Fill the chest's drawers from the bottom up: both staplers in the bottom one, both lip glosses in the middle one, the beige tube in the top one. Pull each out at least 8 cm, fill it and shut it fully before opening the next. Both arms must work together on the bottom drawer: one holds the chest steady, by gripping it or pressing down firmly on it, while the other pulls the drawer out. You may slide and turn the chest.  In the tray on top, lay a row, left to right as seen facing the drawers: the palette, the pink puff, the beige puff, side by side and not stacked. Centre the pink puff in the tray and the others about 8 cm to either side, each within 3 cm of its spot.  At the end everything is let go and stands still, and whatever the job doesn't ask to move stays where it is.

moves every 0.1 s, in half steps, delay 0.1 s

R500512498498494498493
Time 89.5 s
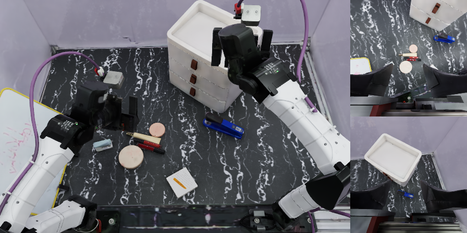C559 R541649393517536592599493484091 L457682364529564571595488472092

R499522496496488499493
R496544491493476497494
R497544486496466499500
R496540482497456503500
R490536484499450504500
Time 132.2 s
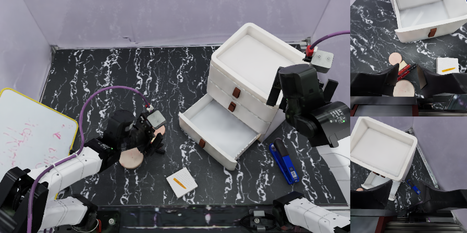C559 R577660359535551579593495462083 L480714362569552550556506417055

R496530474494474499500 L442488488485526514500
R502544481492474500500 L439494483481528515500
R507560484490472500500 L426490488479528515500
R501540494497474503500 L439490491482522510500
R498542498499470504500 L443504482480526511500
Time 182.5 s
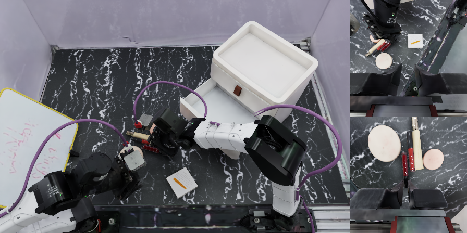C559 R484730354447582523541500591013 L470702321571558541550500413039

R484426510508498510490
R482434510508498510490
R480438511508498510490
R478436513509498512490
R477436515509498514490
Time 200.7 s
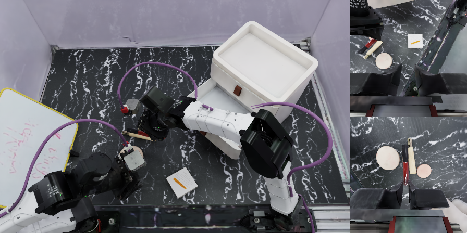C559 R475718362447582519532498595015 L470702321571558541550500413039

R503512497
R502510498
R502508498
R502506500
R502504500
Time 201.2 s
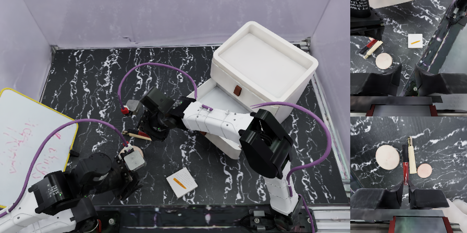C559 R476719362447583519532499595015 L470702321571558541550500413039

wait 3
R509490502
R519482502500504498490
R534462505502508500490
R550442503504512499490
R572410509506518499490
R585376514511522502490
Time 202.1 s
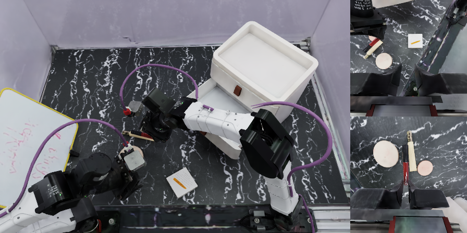C559 R479720362450585519533499594015 L470702321571558541550500413039

R594356516513524503490
R604354514511528504490
R611364510508528500490
R615372509508530498490
R608388508508530498490
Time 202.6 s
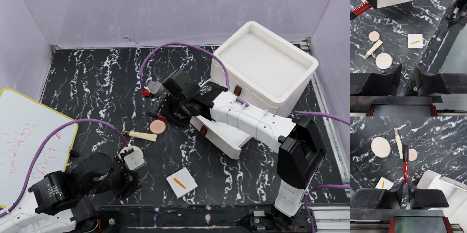C559 R496699365452583530545493589015 L470702321571558541550500413039

R601398510510528500490
R594412508511526502490
R596432509510526500490
R599450511510526500490
R605466509510524498490
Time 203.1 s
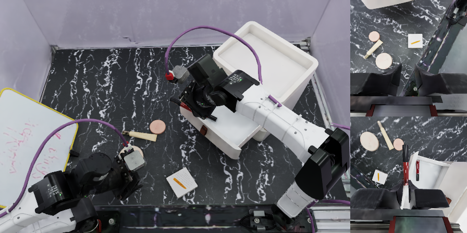C559 R511688368459582539556489582015 L470702321571558541550500413039

R606490507507524494490
R606504507506522492490
R594508508506518492490
R590510508509518494490
R583508514514516497490
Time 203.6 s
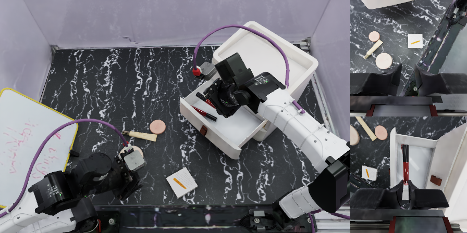C559 R532689370469583546568485572015 L470702321571558541550500413039

R563520515514512499490
R544532515514508499490
R520542514515504501490
R507546515513502503490
R502522518513502505490
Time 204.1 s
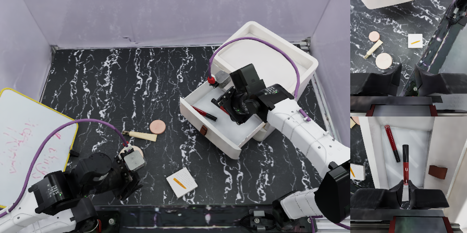C559 R543700369475585547572483568015 L470702321571558541550500413039

R499510521515502505490
R497504523518502506490
R498512517513502505490
R501504512511502504490
R499496515513502503490
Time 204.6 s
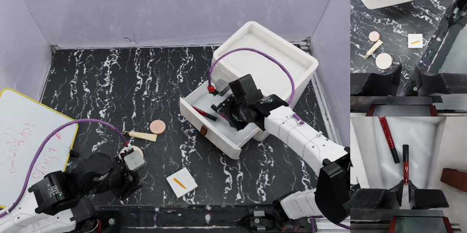C559 R543709370475584548572482567015 L470702321571558541550500413039

R498494517513502503490
R501500512511502504490
R500496510509502502490
R500496510509502502490
R499496513509502502490
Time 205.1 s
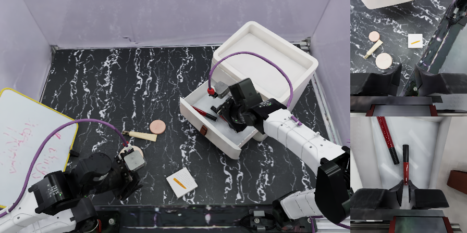C559 R543711370475583550572482567014 L470702321571558541550500413039

R500502510509502502490
R500502508507502503490
R500498508507502503490
R502494508
R501494506
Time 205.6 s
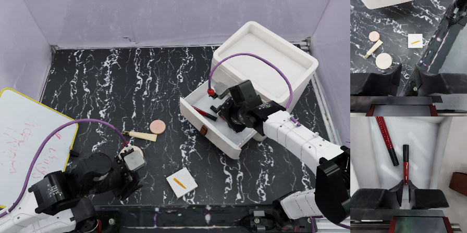C559 R542713371474582552572481566014 L470702321571558541550500413039

R503496503
R503494503504502501514
R503496503502502500512
R504496501502502500511
R503498497
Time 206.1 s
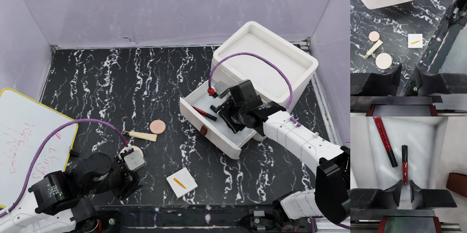C559 R543712372474581553573480566025 L470702321571558541550500413039

R501498496
R501498496
hold
hold
hold
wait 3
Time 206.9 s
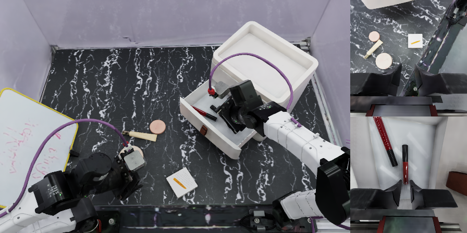C559 R543712372475581553573480566026 L470702321571558541550500413039

hold
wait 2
R498486502
R498472502
R498444502498504500500
R497416505498506498500
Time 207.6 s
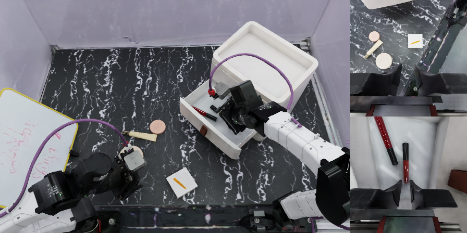C559 R543712371475582552573480566026 L470702321571558541550500413039

R494388510500508500500
R495380507500508500500
R488400494495510497518
R480420486490510494518
R455446475488510492513
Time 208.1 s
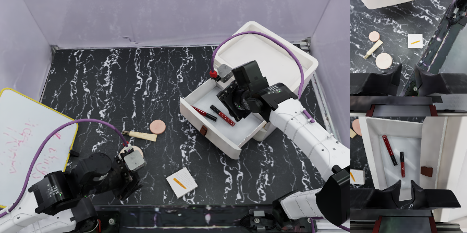C559 R542692373476580555575480563036 L470702321571558541550500413039

R436466469486510493500
R445482473488512494500
R441482476490514494500
R438476481493516495500
R424468480495516495500
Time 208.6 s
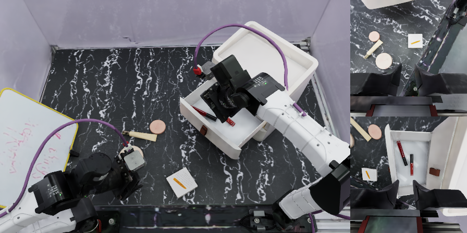C559 R531685367479584550576481563043 L470702321571558541550500413039

R440476487497512497500
R442488488497510497500
R439498491497508497500
R418496492498504498500
R429498493
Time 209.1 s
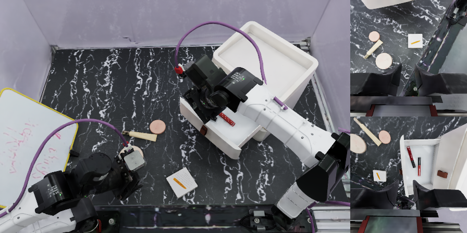C559 R518682363481586548577482562043 L470702321571558541550500413039

R430510499498496502500
R434520507499492504500
R416528511499486506500
R423522511501488506500
R415528515500480510500
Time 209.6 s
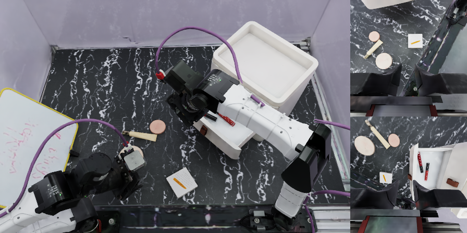C559 R507686362480588544574484566043 L470702321571558541550500413039

R412530520502476516500
R403540526502470518500
R417534521504474516500
R416548519501470512500
R415558515501466512500
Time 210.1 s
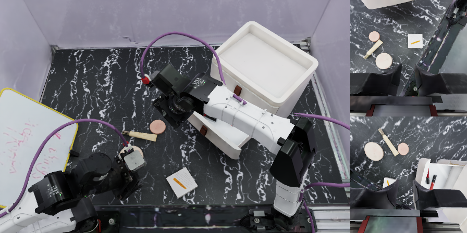C559 R496692365471586541567488573043 L470702321571558541550500413039

R407570517499462513500
R423562511500468508500
R420562510500468508500
R416560511500466510500
R407566513499462515500
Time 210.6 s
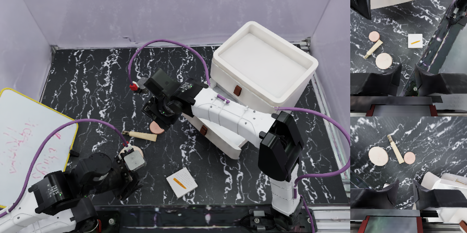C559 R486702368461585535556491583043 L470702321571558541550500413039

R422558509498468511500
R418554510499466513500
R412544511502466516500
R405540515502464520500
R417528515504470518500
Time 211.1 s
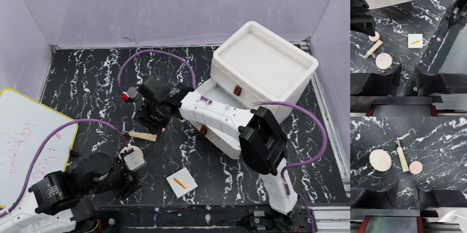C559 R476714369454585525542496591043 L470702321571558541550500413039

R423520513504472518500
R429510512504474516500
R429506512506476517500
R437512510504478516500
R446514504503482512500
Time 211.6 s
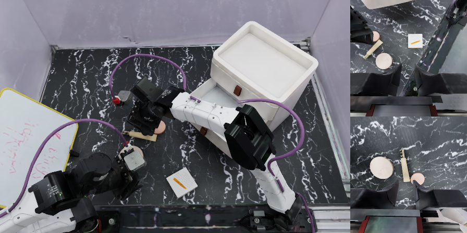C559 R468720372448583519532498595043 L470702321571558541550500413039

R453508502502484510500
R454502504503486512500
R456500504503486512500
R454504504503486512500
R452508505503486512500
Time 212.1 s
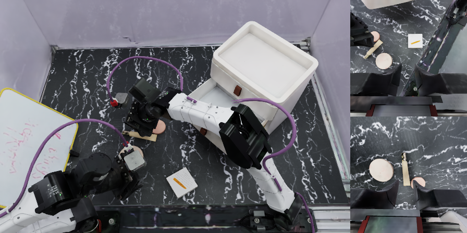C559 R465723372446582516527499596043 L470702321571558541550500413039

R456508504502486510500
R460504503502488510500
R464498502504490509500
R467494501504490509500
R467494501504492509500
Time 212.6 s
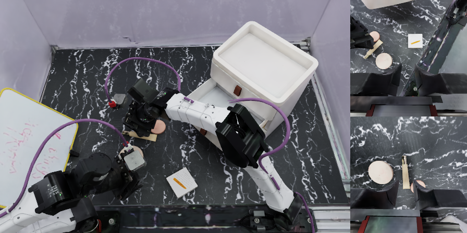C559 R464724373445582514525500597043 L470702321571558541550500413039

R469494501502492508500
R471496500502492508500
R479498499501494506500
R491502496
hold
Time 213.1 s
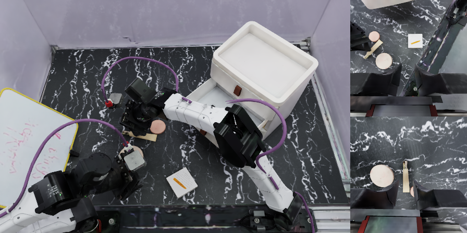C559 R460724373441580514521499598043 L470702321571558541550500413039

hold
R504504499
R506504501
R506504501
R506504499
R506504499
R506504501
R504504499
R504504499
R502514500
R498524500
R494538499500498498500
R488552501
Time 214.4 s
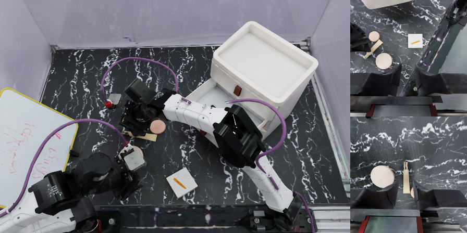C559 R459724373440579513520499598043 L470702321571558541550500413039

R489558498
R493560495
R497550495
R495538497
R493526497
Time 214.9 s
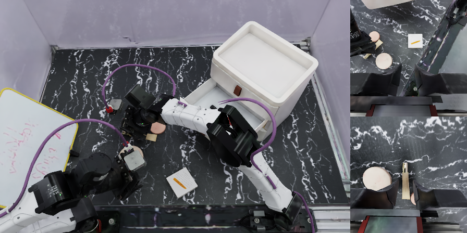C559 R458732373441580513520499598043 L470702321571558541550500413039

R493518497
R495514497
R497514497
R499514494500498498460
R501514494500498498460
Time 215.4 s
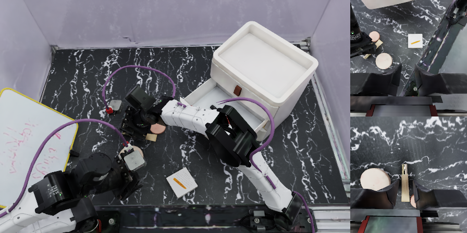C559 R457734373440579513520499598037 L470702321571558541550500413039

R501510496500498498469
R503508497500500498480
R503508497497500497480
R503508497497500497480
R505498497
R505488497
R507468496
R507448496
R509430496
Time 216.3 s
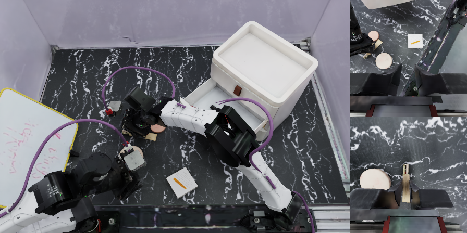C559 R457734373440579513519499598020 L470702321571558541550500413039

R506410499
R499404504
R494400508506500507490
R494412508506500509490
R492420508507500511490
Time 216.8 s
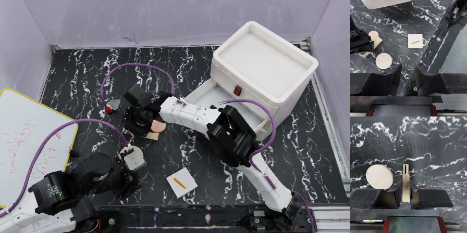C559 R459730371444583510519501598020 L470702321571558541550500413039

R492424510507500511490
R488424511509500512490
R488422511509500512490
R487422513509500514490
R487424513509500512490
